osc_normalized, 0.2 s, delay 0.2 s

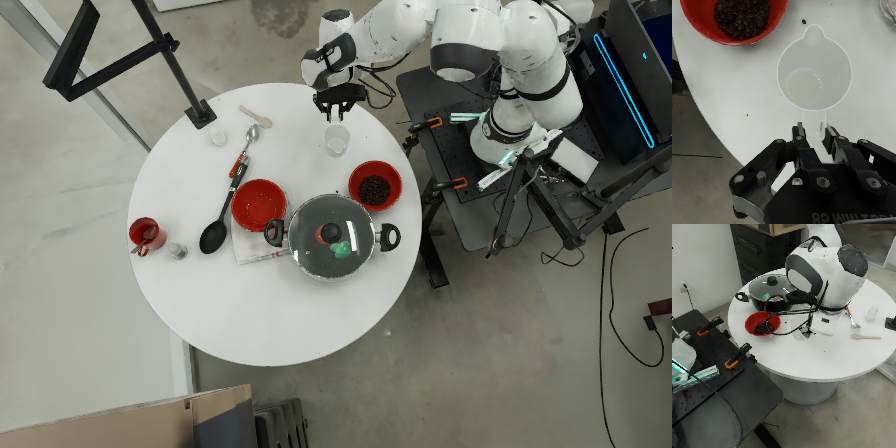R 415 -228 106, 12 32 -94, 97 -24 4, 26. Camera 626 450 1430, -8 -26 -96, -95 31 0

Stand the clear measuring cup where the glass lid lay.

[0.136, 0.002, 0.002, 0.000, 0.000, 0.000, 0.99]
